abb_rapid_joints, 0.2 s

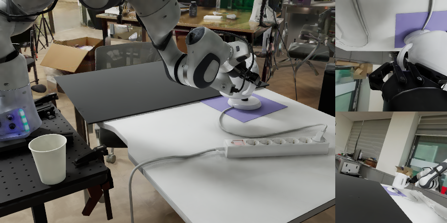R joints -47 57 23 -96 -44 200 8, 773 -257 118, 81 -1 -58, 2 100 2, 27. Camera -125 -1071 525, 49 77 -41, 84 -54 0
MoveAbsJ [-46.5,56.6,22.7,-95.7,-43.8,200.5,7.6], vmax, fine, tool0;
g_MoveTo 27.3;

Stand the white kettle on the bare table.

MoveAbsJ [-59.6,57.8,32.6,-101.3,-58.2,200.1,7.4], vmax, fine, tool0;
g_MoveTo 0.2;
